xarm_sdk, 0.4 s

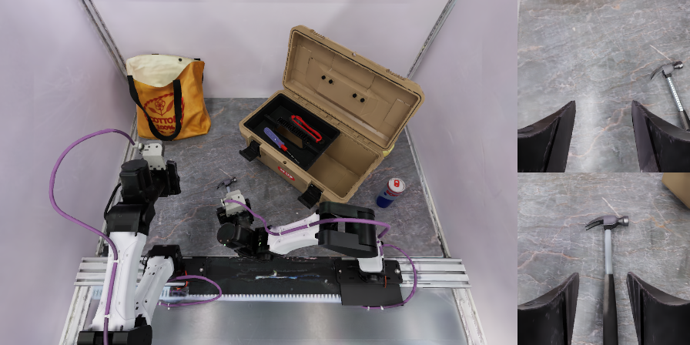R 186 126 90, 90 34 -26, 35 -93 -1, 51. L 229 310 213, 84 2 -55, 2 -100 0, 56. Camera -166 9 954, 49 3 -87, 1 -100 -3
right.set_servo_cartesian([186.2, 125.7, 90.2, -177.9, -74.8, 18.7])
right.set_gripper_position(531)
left.set_servo_cartesian([228.7, 309.6, 212.7, -179.6, -56.9, 0.6])
left.set_gripper_position(580)

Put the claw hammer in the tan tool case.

right.set_servo_cartesian([188.8, 118.2, 63.7, -182.8, -74.3, 22.8])
right.set_gripper_position(542)
left.set_servo_cartesian([228.8, 309.6, 212.9, -179.6, -57.0, 0.5])
left.set_gripper_position(585)
